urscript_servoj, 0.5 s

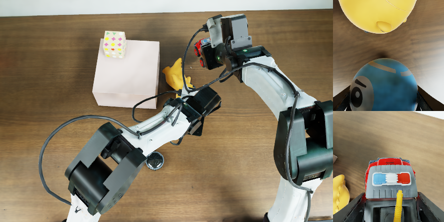R joints 12 116 87 -20 -5 -7, 524 -126 120, 61 21 -76, 33 -94 0, 51. L joints -46 118 79 -35 -12 -33, 331 -40 28, 32 -5 -95, -19 -98 -1, 51. Camera 21 36 895, 37 -3 -93, -4 -100 1
servoj([0.2087, 2.0319, 1.5114, -0.3502, -0.0792, -0.1245]) # right
rq_move(116) # right
servoj([-0.8064, 2.0680, 1.3790, -0.6083, -0.2103, -0.5689]) # left
rq_move(116) # left

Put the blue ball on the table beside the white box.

rq_move(189) # right
servoj([-0.8071, 2.0058, 1.4992, -0.7992, -0.2071, -0.5705]) # left
rq_move(173) # left
